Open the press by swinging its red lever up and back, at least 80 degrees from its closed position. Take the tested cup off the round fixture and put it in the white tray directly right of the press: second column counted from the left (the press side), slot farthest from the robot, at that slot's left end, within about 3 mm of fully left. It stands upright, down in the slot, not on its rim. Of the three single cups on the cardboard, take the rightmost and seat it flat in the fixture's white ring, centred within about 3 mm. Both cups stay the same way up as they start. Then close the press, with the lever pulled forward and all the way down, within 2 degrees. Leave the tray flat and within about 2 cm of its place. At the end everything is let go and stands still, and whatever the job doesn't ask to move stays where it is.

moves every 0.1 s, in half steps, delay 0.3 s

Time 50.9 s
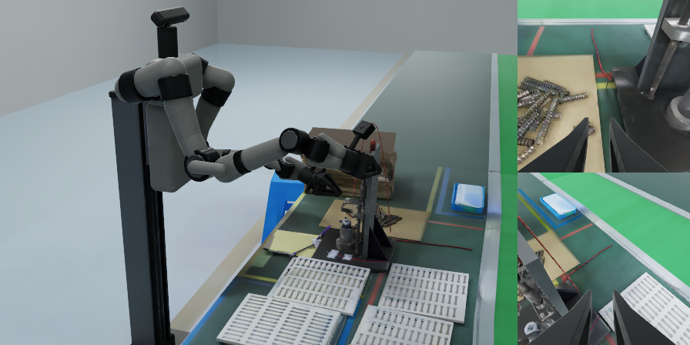C520 R581640634579540547551499414017e463640645 L567688710583536458456500410017e444665755

R498500501
hold
hold
hold
hold
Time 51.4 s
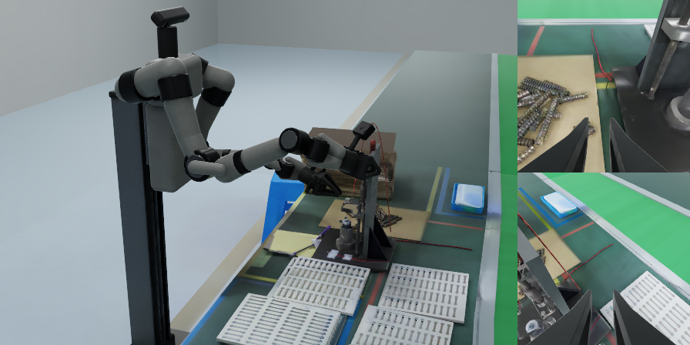C520 R581640634578541547552499414017e463640645 L567688710583536458456500410017e444665755

R506492511500494500490
R509482520500490500490
R522458545499478498500
R531442566499470498500
R537448585499474498500
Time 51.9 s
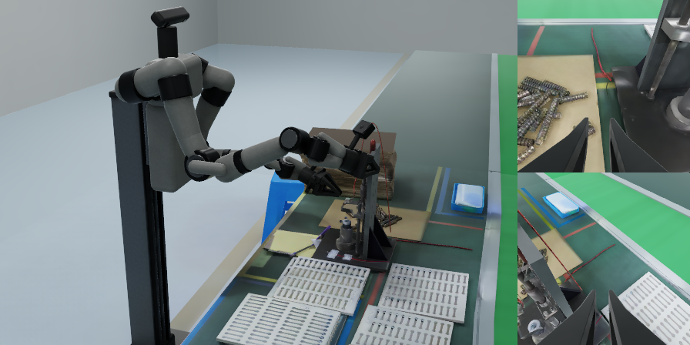C520 R581638635577541549554500416004e464638645 L567688710583536458456500410017e444665755

R541460596501482497500
R537486595501490497500
R532504580
R514510554
